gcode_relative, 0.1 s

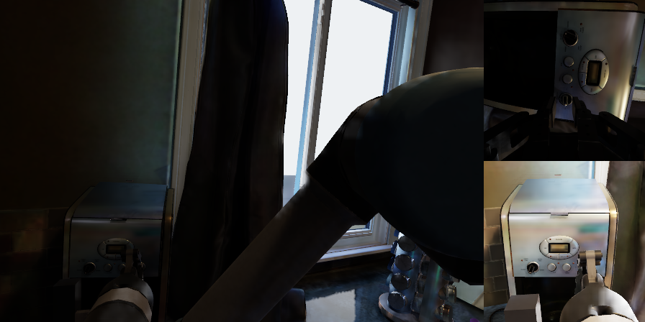R 514 -465 244, -24 -96 -14, 3 -15 99, 22. Camera 593 74 510, -44 -89 -9, -90 44 9

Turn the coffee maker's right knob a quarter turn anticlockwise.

G91 G1 X-0.5 Y-1.4 Z0.2 A0.0 B0.0 C0.0 S21.5
